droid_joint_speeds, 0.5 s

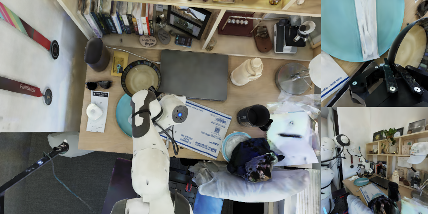R joints 27 17 -11 -132 69 160 -14, 560 165 91, 27 38 -88, 49 73 47, 8. Camera 392 91 1285, 9 2 -100, 22 -97 0

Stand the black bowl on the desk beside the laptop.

[0.04, 0.24, 0.03, 0.23, 0.13, 0.15, 0.25, 1.00]
